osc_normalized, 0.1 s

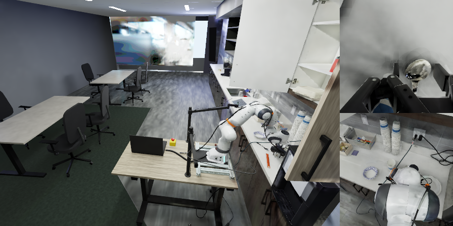R 598 159 12, 14 18 -97, -79 61 0, 54. Camera -340 -1300 1191, -13 88 -46, 99 15 0

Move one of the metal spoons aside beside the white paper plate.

[0.003, 0.001, 0.003, -0.004, 0.004, -0.002, 0.71]
